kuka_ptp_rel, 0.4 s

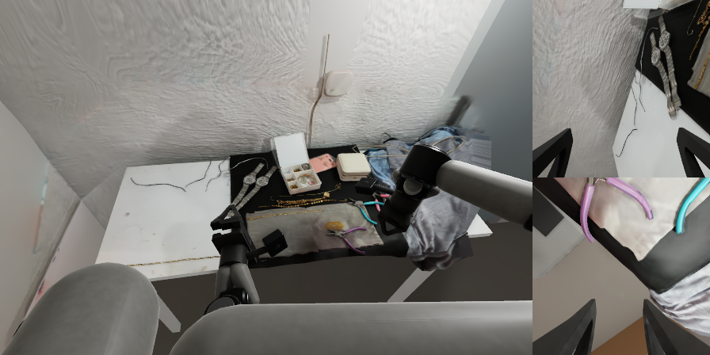R joints -25 55 -42 -116 4 77 -44, 433 -253 118, 0 0 -100, 76 -65 0, 37. L joints 33 42 -31 -136 -65 39 10, 423 125 160, 98 1 -21, -19 -28 -94, 85. Torso joints 703. Base. Camera 64 59 680, 70 0 -72, -1 -100 0

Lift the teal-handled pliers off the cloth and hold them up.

R: GRIP(37.6)
L: GRIP(84.4)
SET_base({forward 20.0, left -3.0, turn_left 0.24})
